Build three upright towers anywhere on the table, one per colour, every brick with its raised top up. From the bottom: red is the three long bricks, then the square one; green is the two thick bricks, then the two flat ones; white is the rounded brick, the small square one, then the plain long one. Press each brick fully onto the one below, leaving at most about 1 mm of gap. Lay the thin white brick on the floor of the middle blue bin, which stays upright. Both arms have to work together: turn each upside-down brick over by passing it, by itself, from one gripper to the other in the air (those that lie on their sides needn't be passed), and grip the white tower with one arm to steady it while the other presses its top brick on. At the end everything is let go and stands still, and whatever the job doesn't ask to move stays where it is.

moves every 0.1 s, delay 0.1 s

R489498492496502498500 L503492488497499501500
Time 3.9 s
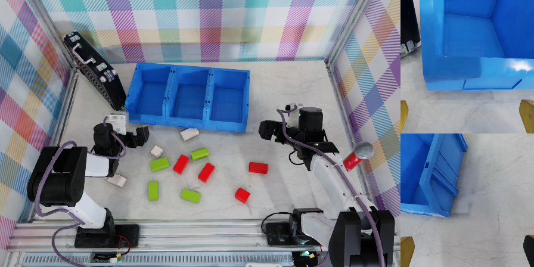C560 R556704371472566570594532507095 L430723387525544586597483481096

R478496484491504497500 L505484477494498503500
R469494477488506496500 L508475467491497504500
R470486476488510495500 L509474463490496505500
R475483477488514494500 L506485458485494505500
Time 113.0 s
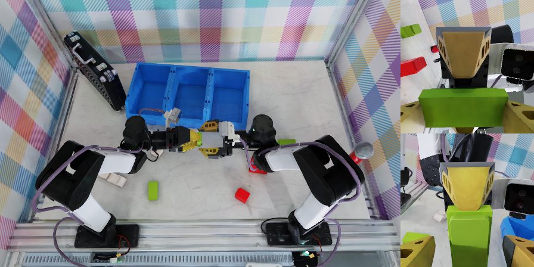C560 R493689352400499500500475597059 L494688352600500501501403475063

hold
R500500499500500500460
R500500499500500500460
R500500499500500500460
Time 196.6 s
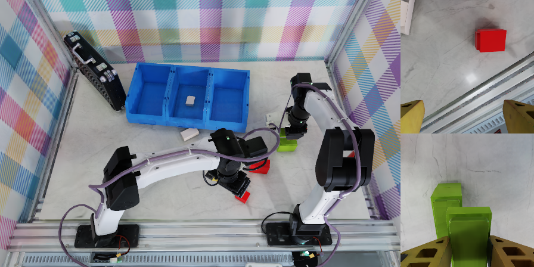C560 R571716373499600509497491600030 L514706321506600500583495444068

R499511483492499501490 L490500501500496506500
R499507486494499501490 L491500501500496506500
R500503490496500501490 L493500501499497505500
R500501492496500501490 L495501501499498503500
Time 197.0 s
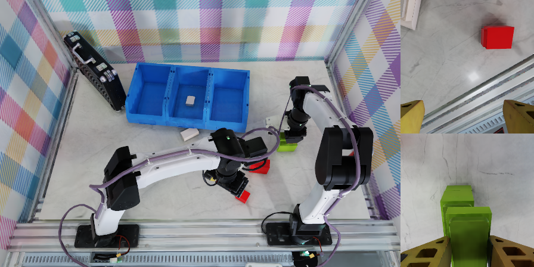C560 R571719370499600504496496600030 L512706321502600500584498445068

R500500494 L497501501
R499500496 L498500501
hold
hold
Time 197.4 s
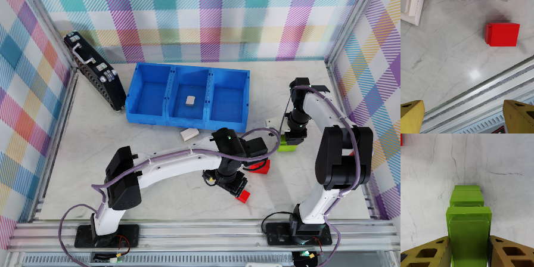C560 R571719368499600501496499600030 L511706321500600500584500446068

R499499501
R499499502
R499499502
R499499502
R499498502
R499498502
R499498502
R500498502
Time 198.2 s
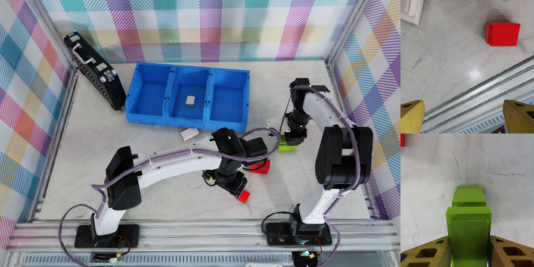C560 R571719368499600500496500600030 L511706321500600500584500446068

R500498502
R500498502
R500498502
R500499502
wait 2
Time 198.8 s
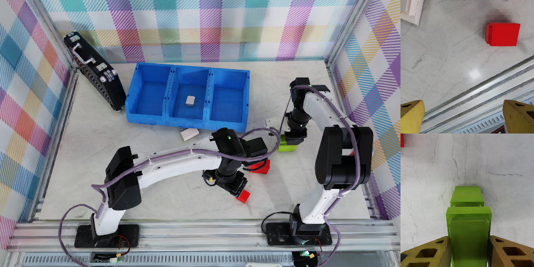C560 R571719369498600501496499600030 L511706321500600500584500446068

hold
R501503500501500499490
R502505500
R504508500501501498490
R504510500
R504510499
R504510499
R504509500
R503508501
R503508501
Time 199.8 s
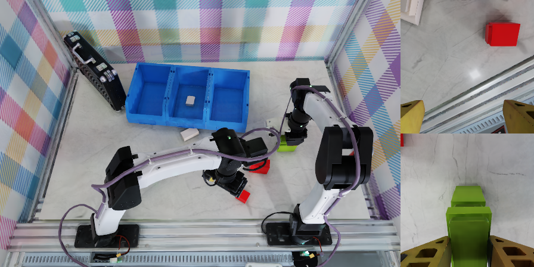C560 R571720368498600501496499600030 L511706321500600500584500446068

R503506500
R503504501
R503501501
R502500501
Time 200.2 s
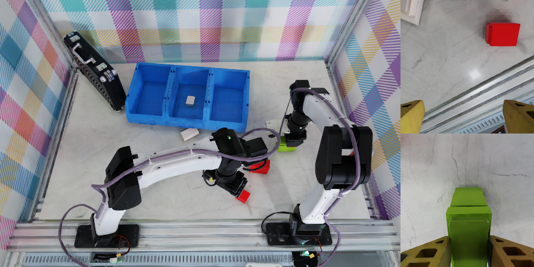C560 R572721368499600501496498600030 L511706321500600500584500446068

hold
hold
hold
hold
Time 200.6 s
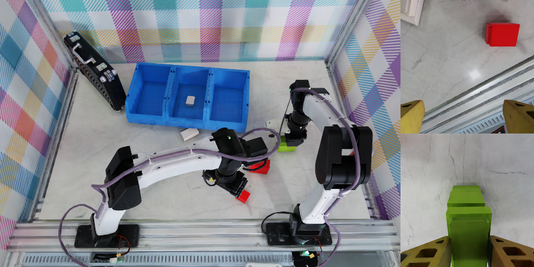C560 R572721369500600502496498600030 L511706321500600500584500446068

R500503498499501500490
R501505498498500500490
R501508497497500500490
R500511496496500500490
R500513494495500500490
R500517491493500500490
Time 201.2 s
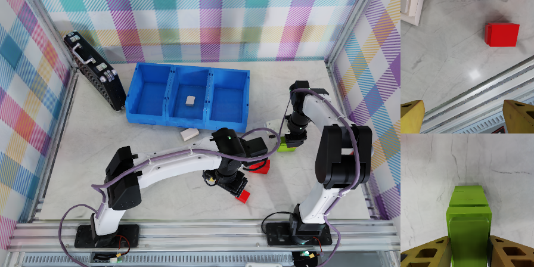C560 R572722368500600501496499600030 L511706321500600500584500446068

R500520488492500500490
R499523486491500500490
R499524483490500500490
R499527480488500500490
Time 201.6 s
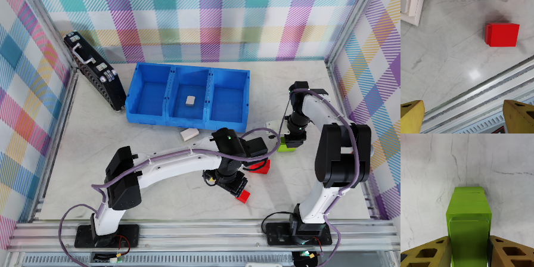C560 R572723368500600500496500600030 L511706321500600500584500446068

R499527480489500500490
R499526481489500500490
R500517488493500500490
R500510494497500500490
R500504498499500500490
R500499501501500500490
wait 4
R500500501501500500530
R500500501501500500530
R500500501501500500525
hold
R500498501
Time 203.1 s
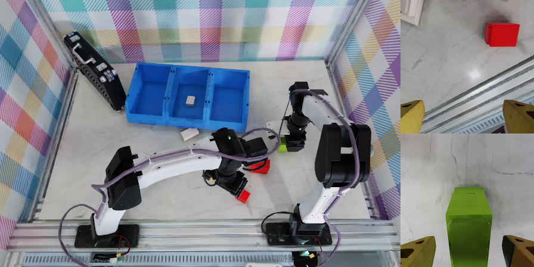C560 R572724368500600500496500600058 L511706321500600500584500446068

hold
R500490500 L509508500
R500483500 L518515500
R499474499501503501500 L528525501
R498466498501505502500 L537530502
R498464497501506502500 L537525500
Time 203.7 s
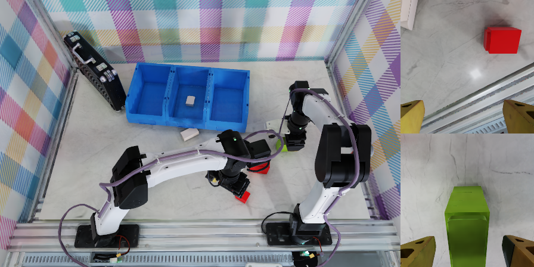C560 R572722369500600501497499600058 L514711322498600499584501446068

R497466493501511503500 L536523498501499497500
R495471490500514505500 L532521498501499497500
R494475489499515506500 L529520498
R491475490500518508500 L523520498
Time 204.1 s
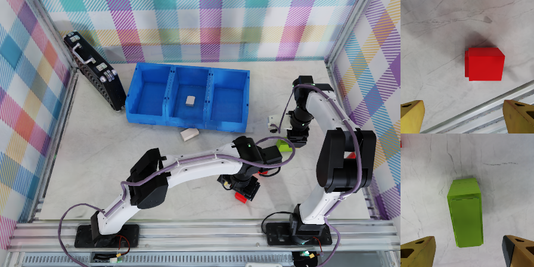C560 R573715368499600502509498600058 L524721322498600499584501446068

R489474491501519510500 L518518498
R489476492502518510500 L515514498
R488476492502517510500 L512509498
R488478492502516509500 L510506497
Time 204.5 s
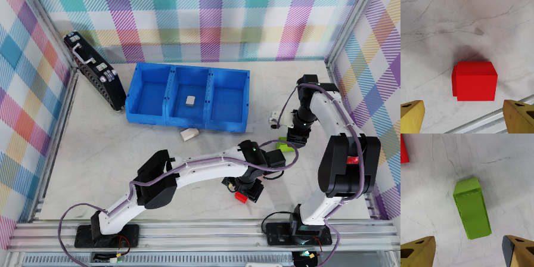C560 R572712366495600504524497597058 L526725322499600499584501446068

R488480492501516509500 L508504496
R489482492501514508500 L507504496
R490483491500513508500 L506504496
R490484490500513509500 L506504496
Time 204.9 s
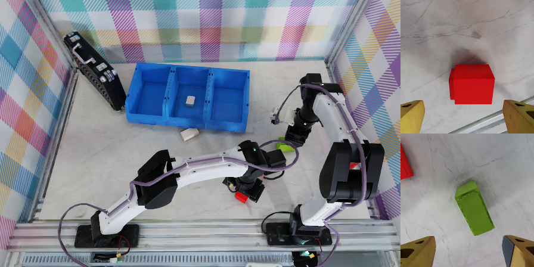C560 R571708365492599508538496593058 L527725322500600500585500447068

R490485490500512508500 L506503497
R490487491500509507500 L505500499
R491491492499505506500 L503499500
R492493492499502505500 L501498501
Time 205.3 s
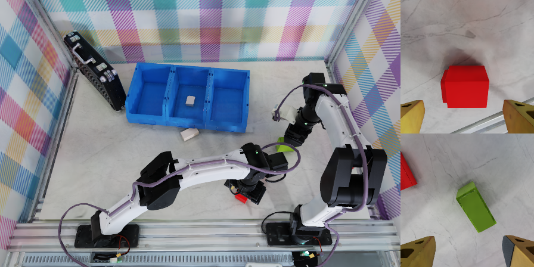C560 R570705365489599511548496588058 L528726321500600500585500447068

R492494492498501505500 L500499500
R492494492499501505500
R494494494499500504500
R496496496
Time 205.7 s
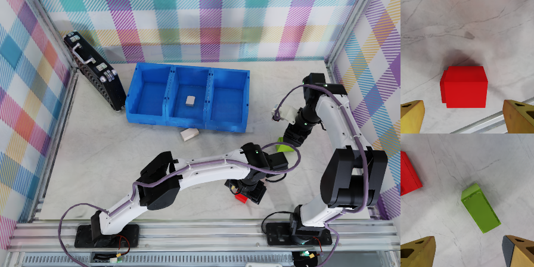C560 R569704363486599510549498587058 L528726321500600500585500447068

R498498498
hold
hold
R501499502
